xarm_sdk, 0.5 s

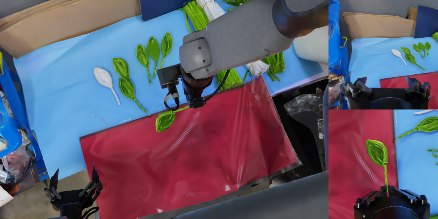R 380 -136 83, -11 4 -99, 99 1 -11, 3. L 286 194 162, 79 -15 -59, -15 -99 4, 88. Camera 123 14 1188, 23 -7 -97, -28 -96 0
right.set_servo_cartesian([379.9, -135.9, 82.7, -173.4, -2.5, 90.1])
right.set_gripper_position(31)
left.set_servo_cartesian([286.4, 194.4, 162.4, 175.9, -53.5, -5.4])
left.set_gripper_position(850)

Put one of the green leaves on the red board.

right.set_servo_cartesian([337.9, -167.2, 73.5, -170.6, -5.8, 116.7])
right.set_gripper_position(0)
